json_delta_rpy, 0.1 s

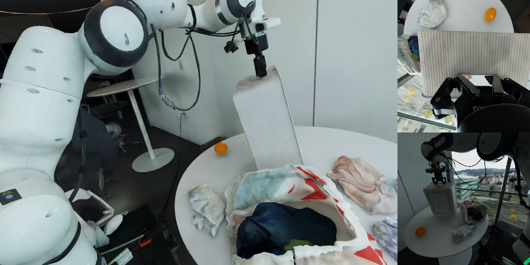R 725 162 386, 9 -9 -99, 68 73 0, 70. Camera 188 -392 556, 36 85 -40, 87 -46 -20

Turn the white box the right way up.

{"arm": {"position": {"x": -1.8, "y": -2.2, "z": -4.8}, "rotation": {"roll": -2.8, "pitch": -3.1, "yaw": -0.1}, "grip": 1.00}}
